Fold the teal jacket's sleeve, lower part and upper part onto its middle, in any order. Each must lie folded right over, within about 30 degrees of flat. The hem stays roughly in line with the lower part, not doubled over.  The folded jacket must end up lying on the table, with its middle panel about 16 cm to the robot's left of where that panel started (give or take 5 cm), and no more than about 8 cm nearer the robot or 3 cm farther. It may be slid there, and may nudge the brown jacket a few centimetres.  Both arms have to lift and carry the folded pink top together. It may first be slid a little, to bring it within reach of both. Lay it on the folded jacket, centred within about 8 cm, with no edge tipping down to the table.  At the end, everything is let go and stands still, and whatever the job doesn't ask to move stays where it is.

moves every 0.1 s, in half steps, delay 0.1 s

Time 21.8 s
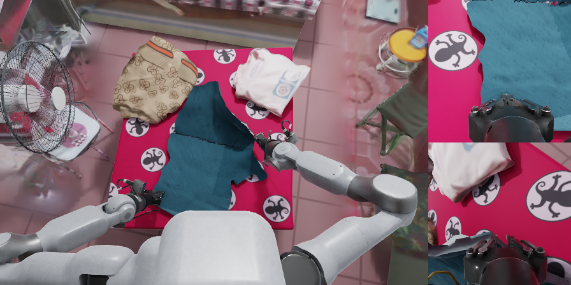C571 R544802362470578555558560445018e619690270 L445813299533589532589481459000e356697235

R473484465521468509504 L499508496
R471486463519466508500 L499508496
R470488459518466504500e505474497 L499508494
R471492457516466502504e500470508 L499508494
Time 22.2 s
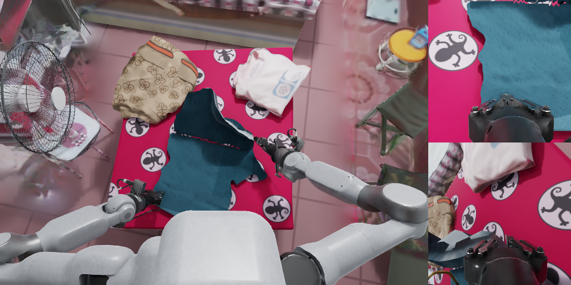C571 R542797358456567559565570469016e622686265 L445813299533589532589482459000e356697235

R473496455515464497500 L499508494
R473498455515464495500 L499508494
R475502456514466493500 L499508494
R475504454514466491504e491474521 L499508494
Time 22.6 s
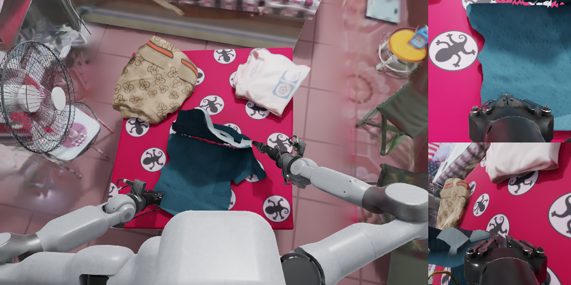C571 R540795354446561558573568495014e622682265 L445813299533589532589482459000e356697235

R476508452513468487500e490470528 L499506494
R478512452512468482500 L501506494
R476516450511470480500 L501508494
R478518452511470478500 L499508494
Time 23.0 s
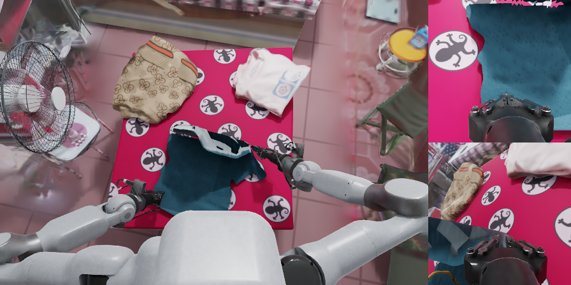C571 R538795348443561554580557519013e621678267 L445813299533589532589482459000e356697235

R478522452510472475504 L501506494
R482524453508476473500e486482526 L501506494
R489526459508480471500e485482530 L501506494
R495516478513484470500 L499508494
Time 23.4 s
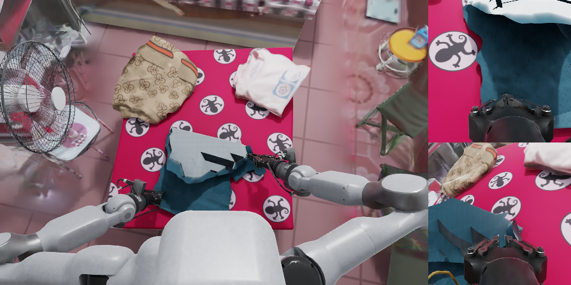C571 R534800338446569548584539537008e619675271 L445813300533589532589481459000e356697235

R494510490515488470540 L497508493
R492510488515488470540 L497508493
R492500488510492484540 L497508493
R496488491502496498540 L497508493
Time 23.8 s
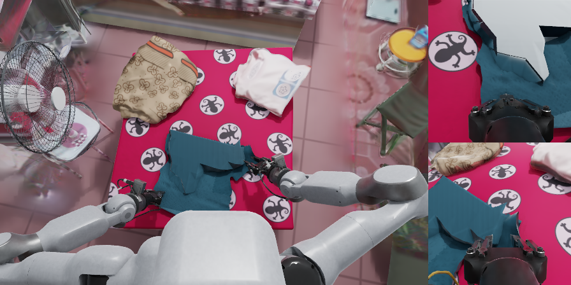C571 R534803335457574551587519546049e617673275 L445813300534588532589481459000e356697235

R505480497502500500538 L498508491
R506474499502500500524 L498508491
R502446498502500500510 L497508493
R501420504 L497508493
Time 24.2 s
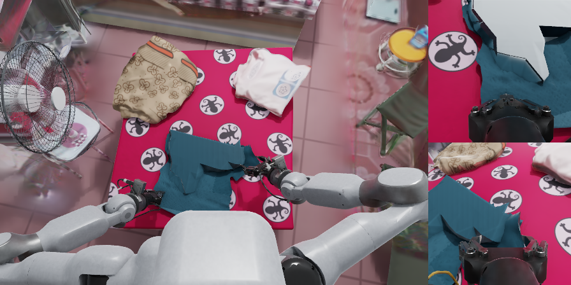C571 R536798334457575550587519546086e619671272 L445813300534588532589481459000e356697235

R494442507 L498508491
R493476505 L498508491
R498496500 L497508493
R499496504 L497508493
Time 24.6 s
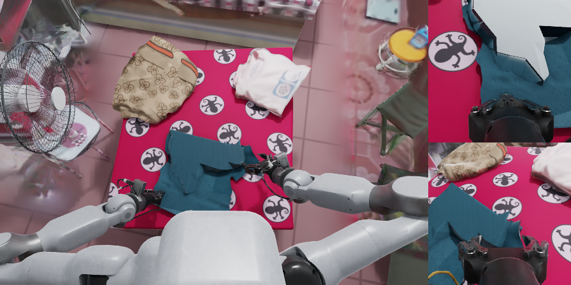C571 R535791334457574551587519546087e622667266 L445813300534588532589481459000e356697235

R501496504 L498508491
R501496504e504504491 L498508491
R501496504 L497508493
L497508493
L498508491
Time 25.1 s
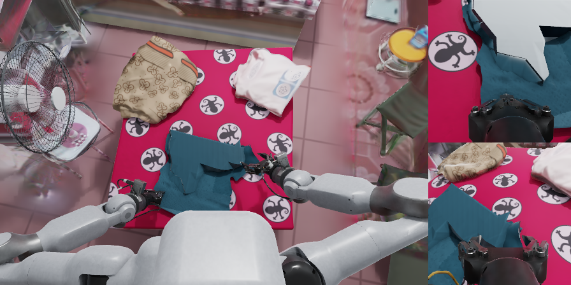C571 R535790335457574551587518546087e622667265 L445813300534588532589481459000e356697235

L498508491
L497508493
L497508493
L498508491
L498508491
R511502494501484496500 L495508493
R523504489502468492500 L495508493
R538504494504468491500 L498508491
R538504496504468491500 L496508491
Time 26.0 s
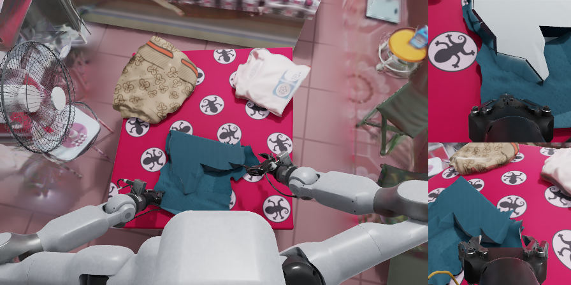C571 R537790332450575544577515563087e623666263 L445813300534588532589481459000e356697235

R538504494504468491500 L495508493
R538502494504468491500 L495508493
R539504492504466493500 L496508491
R539504492505466495500 L496508491
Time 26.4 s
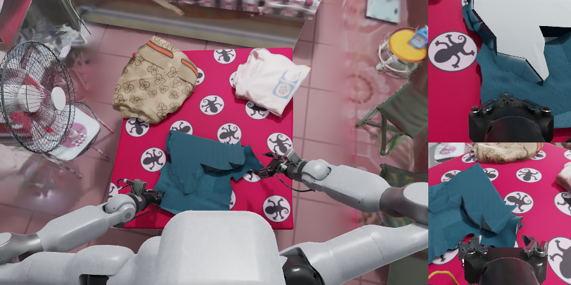C571 R543791329444577532558509581087e623663261 L445813300534588533589481459000e356697235

R543506493507466495500e501498496 L498508491
R543506491507466495500e500500498 L498508491
R543518493507470495500 L495508493
R539532492505470497500 L495508493
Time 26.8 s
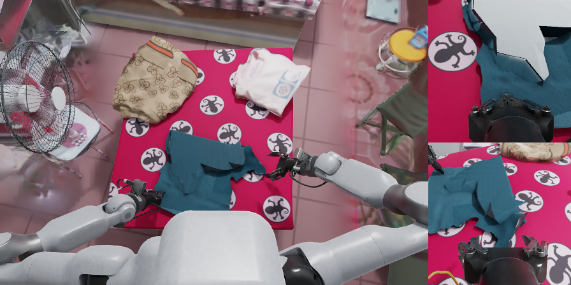C571 R551793326439577521536503593087e623663262 L445813300534588533589481459000e356697235

R526542492503480497500 L496508491
R518540500503492497500 L496508491
R509532498500494500500 L495508493
R506526499 L496508491
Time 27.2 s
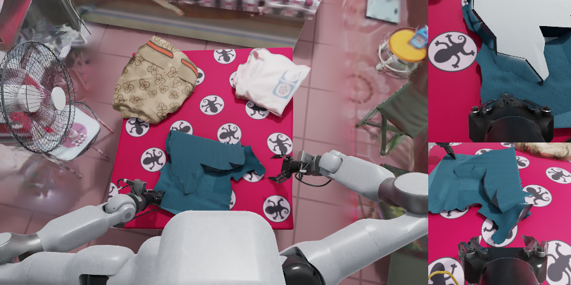C571 R555800324438577516526502596087e621666268 L445813300534588533589481459000e356697235

R506520501502496500500 L496508491
R504516501 L495508493
R504514501 L496508491
R502512500500498498500 L496508491
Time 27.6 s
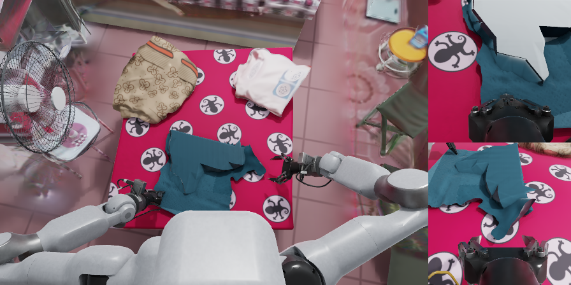C571 R556804324438577515525501597087e619668271 L445813300534588533589481459000e356697235

R502512500 L496508491
R502512502500496500500 L496508491
R502510502 L496508491
R500504502 L496508491
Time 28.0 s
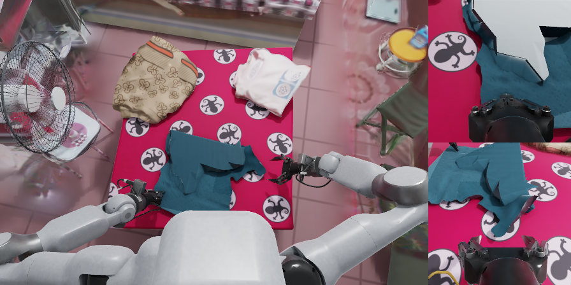C571 R556806324438577514523501597087e618669273 L445813300534588533589481459000e356697235

L496508491
L496508491
L496508491
L496508491
L496508491
L496508491
L496508491
L496508491
L496508491
L496508491
L495508493
L495508493
R489516502 L496508491
R481530502 L496508491
R482530498 L495508493
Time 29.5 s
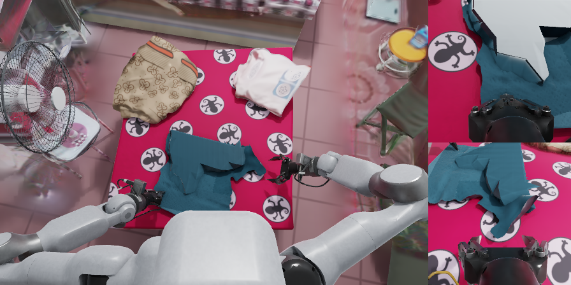C571 R553809324438577514522501597087e617671275 L445813300534588533589481459000e356697235

R488524499500502500500 L495508493
R489520502 L496508491
R491516502 L496508491
R493512505 L495508493
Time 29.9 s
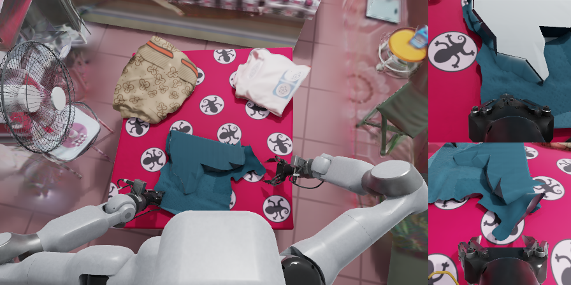C571 R551813324438577514523501597087e615674278 L445813300534588533589481459000e356697235

R495510505 L495508493
R495510503 L496508491
R495510503 L496508491
R495510503 L495508493
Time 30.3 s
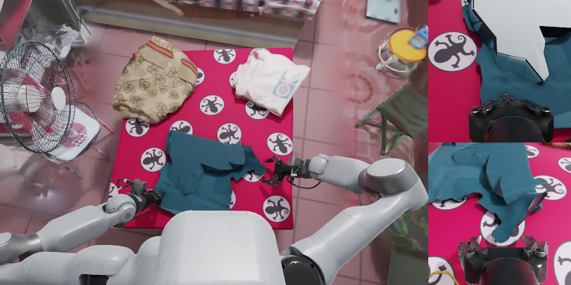C571 R549815324438577514523501597087e614675280 L445813300534588533589481459000e356697235

R499506504 L495508493
R501504504 L496508491
R501502504 L496508491
L495508493
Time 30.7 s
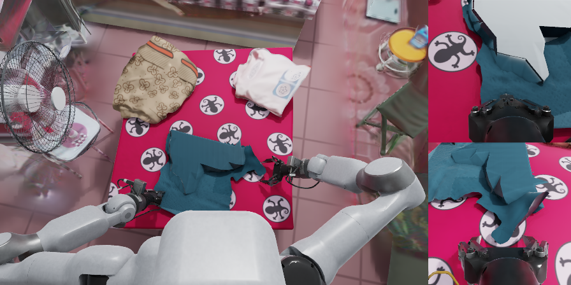C571 R549816324438577514523501597087e613676281 L445813300534588533589481459000e356697235

L495508493
L496508491
L496508491
L495508493
L495508493
L495508493
L495508493
L496508491
L496508491
R500500500500500500495 L495508493
R500500500500500500495 L495508493
R500500500500500500492 L495508493
R500500500500500500492 L495508493
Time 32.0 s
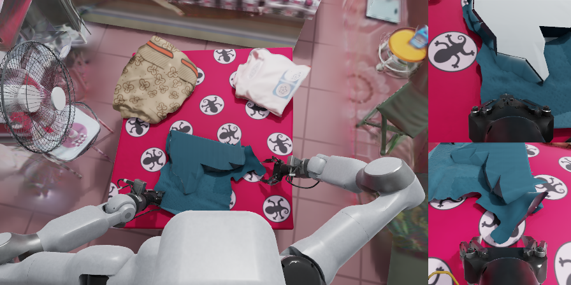C571 R549816325438577514523501597081e613676281 L445813300534588533589481459000e356697235

R500500500500500500492 L495508493
R500500500500500500492 L496508491
R500500500500500500492 L496508491
R500500500500500500492 L495508493
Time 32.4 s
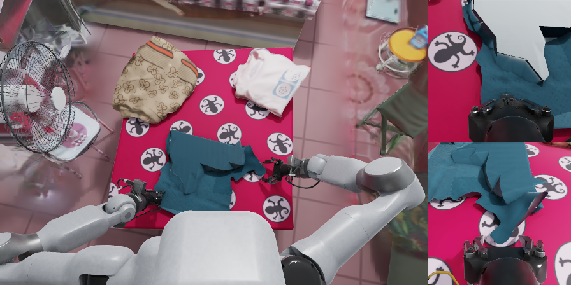C571 R549816325438577514523501597070e613676281 L445813300534588533589481459000e356697235

R500500500500500500492 L495508493
R500500500500500500492 L496508491
R500500500500500500492 L496508491
R500498500500500500492 L495508493
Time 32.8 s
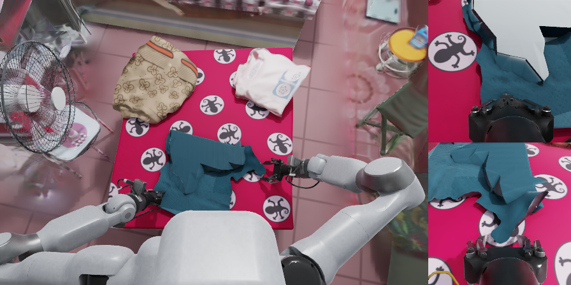C571 R549816325438577514523501597063e613676281 L445813300534588533589481459000e356697235

R500498500500500500492 L495508493
R498500498500500500492 L496508491
R498500498500500500492 L496508491
R498498498500500500492 L496508491
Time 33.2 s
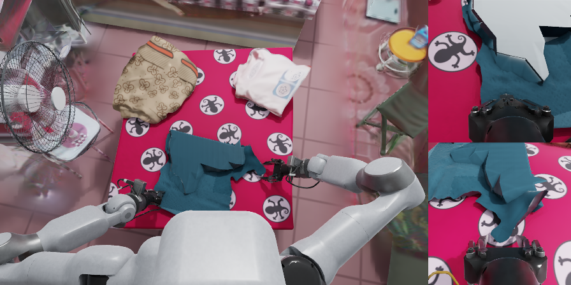C571 R549816325438577514524501597059e613676281 L445813300534588533589481459000e356697235

R498498498500500500492 L496508491
R496500499500500500492 L496508491
R496500499500500500492 L496508491
R498500500500500500495 L496508491
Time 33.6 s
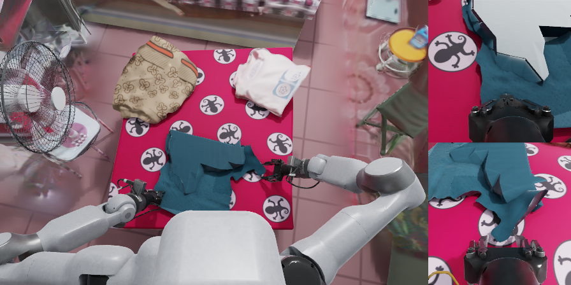C571 R549816325439578515524501597055e613676281 L445813300534588533589481459000e356697235

R498500500500500500495 L496508491
R498498500500500500506 L496508491
L498508491
L498508491
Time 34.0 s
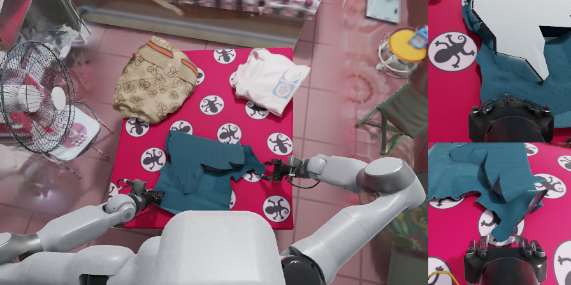C571 R549816325439578515524500597055e614675281 L445813300534588533589481459000e356697235

L496508491
L496508491
L496508491
L498508491
R498498498 L498508491
R500476498 L496508491
R502456498500500498500 L496508491
R496438501499498496500 L498508491
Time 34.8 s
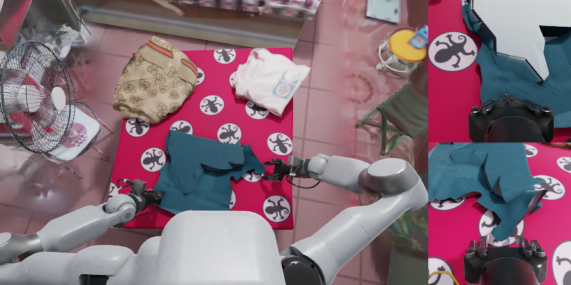C571 R550812325439578515524500597055e615672278 L445813300534588533589481459000e356697235

R492428500 L498508491
R483418502498500498500 L498508491
R475414501499500496500 L498508491
R462412504499500496500 L498508491
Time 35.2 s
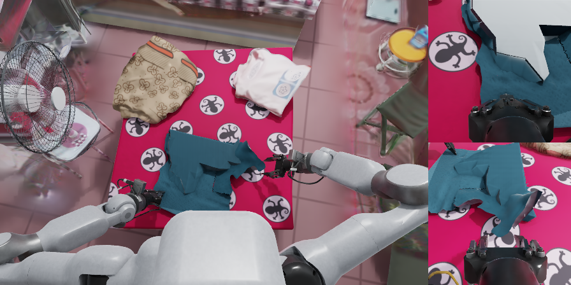C571 R548796326443581514524500597054e618662271 L445813300533588533589482459000e356697235

R454412506499498496500 L498508491
R443416506499498496500 L500508492
R436422504497498495500 L500506490
R427430506497498495500 L500506490
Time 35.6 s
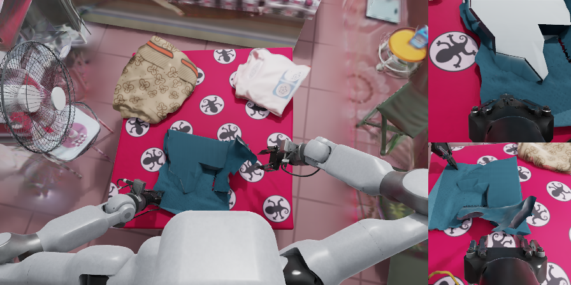C571 R538779329446583514525500597054e618653268 L445813300533589533589482459000e356697235

R421438507497498495500e479472520 L502506490
R427456506497498493500e477480528 L502506490
R434470504 L502506490
R446480502497498495500 L502506490
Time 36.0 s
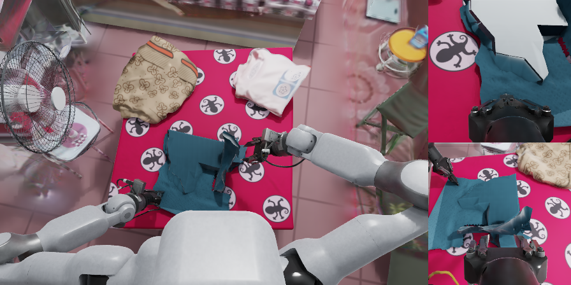C571 R522767333449585514524499597053e613647273 L444813300533589533589482459000e356697235

R446490502495500495506 L502506490
R439492505497500495500 L502506490
R446498504497500493500 L502506490
R448506505495500493500 L502506490
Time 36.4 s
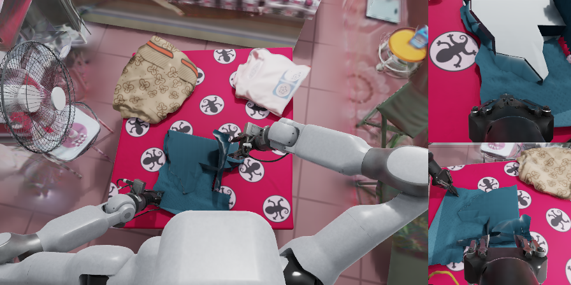C571 R509763335451586513524498597053e605644281 L444813300533589533589482459000e356697235

R441510505495500493500 L502506490
R447514507495500493500 L502506490
R449522507495500493500 L502506490
R447526509495500493500 L502506490
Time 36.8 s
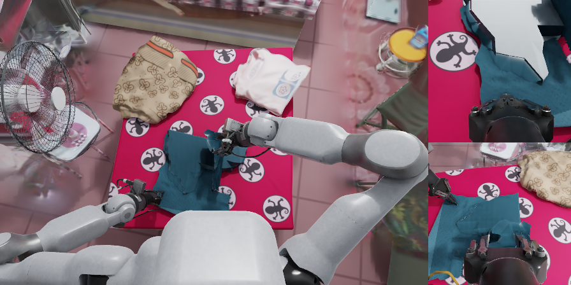C571 R494762338453587513523499597052e595643291 L444813300533589533589482459000e356697235

R453528508495500493500 L502506490
R456536507496502491500 L502506490
R451544508496502491500e424506547 L502506490
R457544507496502491506e423504542 L502506490
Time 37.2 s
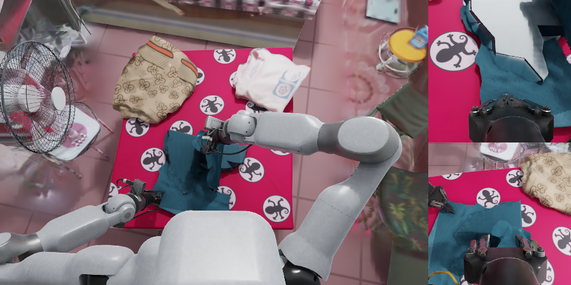C571 R481766340455589512523499597052e582645300 L445813300533589533589482459000e356697235

R465550509496502491500 L502506492
R462556512495502493500 L500508492
R467554511496502491500 L500508492
R471560510496502491500 L500508492
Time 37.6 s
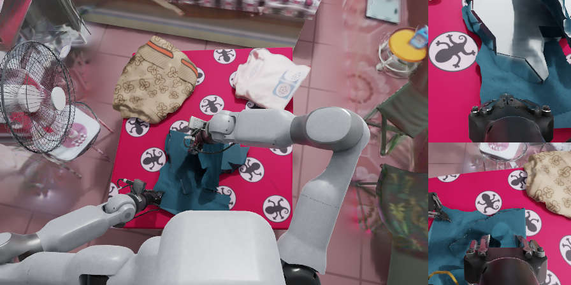C571 R470774342458590511523499597051e568649308 L445813300533588533589481459000e356697235

R471566510498502491500 L498508491
R475564509498502491500 L498508491
R482566508496502491537 L495508493
R483572511498502491537 L495508493
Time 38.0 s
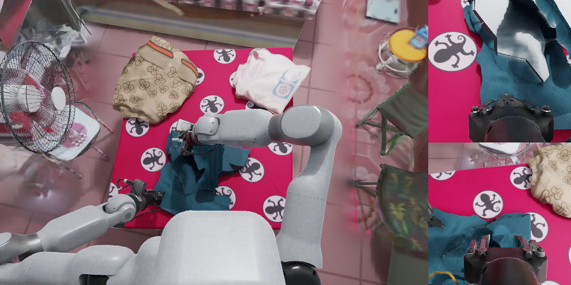C571 R462786343462592509523500597061e558657313 L445813300534588532589481459000e356697235

R487568513498502491526 L495508493
R498530516501502496508 L495508493
R509498516e514510501 L495508493
R513484515e521500497 L495508493
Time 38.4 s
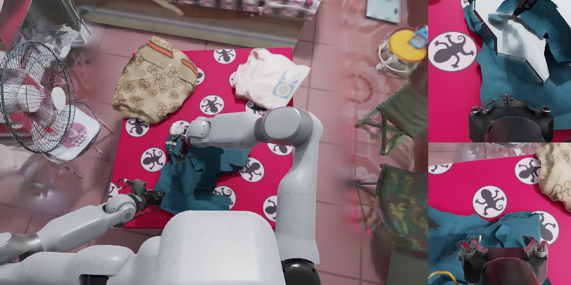C571 R460793343464593508522500598086e553662315 L445813300534588532589481459000e356697235

R510478510 L495508493
R508450508 L495508493
R508424510 L495508493
R503446513 L495508493
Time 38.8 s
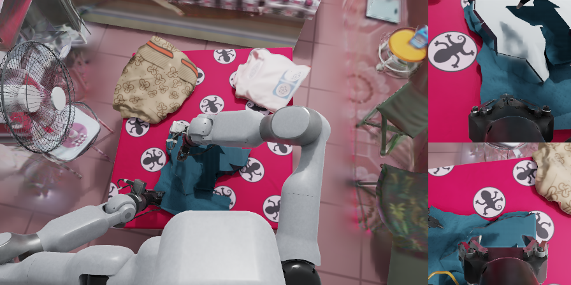C571 R461784343464593508523500597086e556659314 L445813300534588532589481459000e356697235

R506484511 L495508493
R509504506 L495508493
R508504508 L495508493
R508504508 L495508493
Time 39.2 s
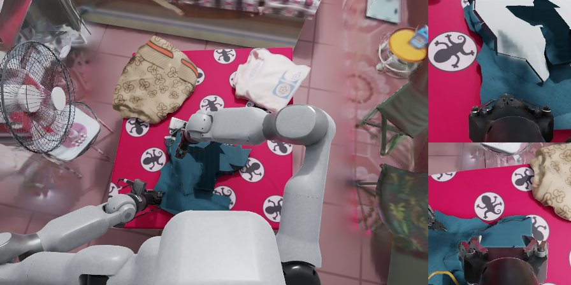C571 R460781343464593508522500597086e557655313 L445813300534588532589481459000e356697235

R507502508 L495508493
R505500507 L495508493
R503500505 L495508493
L495508493
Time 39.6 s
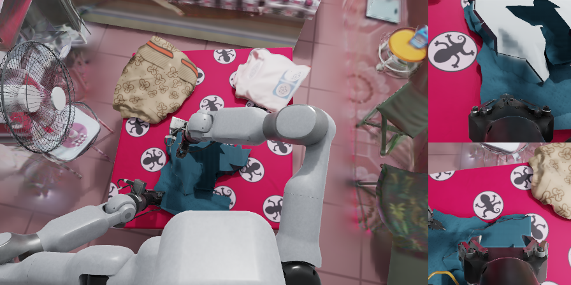C571 R461781344465593509523500597086e557655313 L445813300534588532589481459000e356697235

L495508493
L495508493
L495508493
L495508493
R521506505500502500481 L493478492498504502500
R541514511498506500481 L492446492500508500500
R549518509498506500487 L495426497502510498500
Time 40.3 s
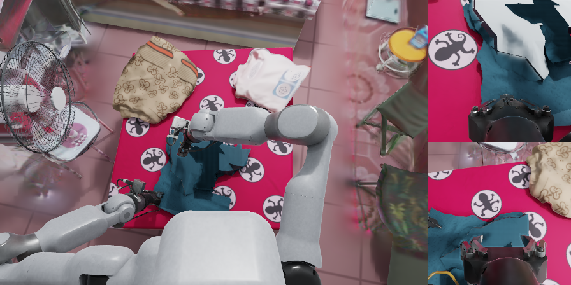C571 R466783346465593509526500597071e559656312 L443809298534589530588481457000e355693234

R524510501 L503450503502506498500
R530512503498502502479 L502450502504508499514
R546518506500504502479 L498436498504512499506
R547520508500506500486e520496494 L495442503504510499500
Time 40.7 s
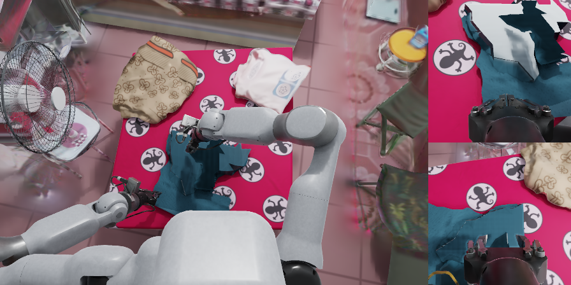C571 R474785348465593510529500596051e564656311 L442798297536589529585482451008e354682232

R544518504498504502476e516494493 L492464500509518498514
R555518510498504502479 L481480494511530496517
R545514510500504500486 L481490494506520499512
R543514511500504500478 L475500492508518502522
